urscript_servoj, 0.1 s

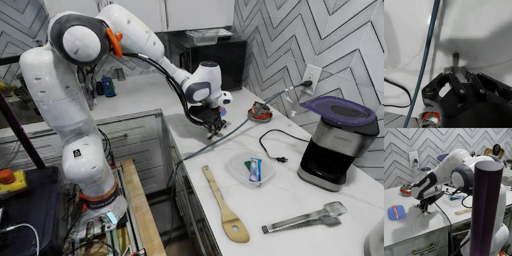R joints 1 -1 6 -135 4 144 -19, 532 67 18, 13 5 -99, -38 93 0, 32. Camera 116 -563 578, 35 73 -58, 89 -45 -3
servoj([0.0104, -0.0096, 0.1036, -2.3647, 0.0706, 2.5169, -0.3341])
rq_move(162)

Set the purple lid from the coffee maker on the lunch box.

servoj([0.0053, -0.0213, 0.1060, -2.3707, 0.0718, 2.5130, -0.3363])
